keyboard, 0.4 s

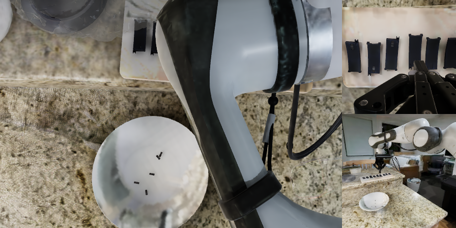R 96 635 203, 0 100 0, -100 0 7, 2. Camera 803, -1 99 12, 100 1 0

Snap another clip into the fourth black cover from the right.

> f1 x1
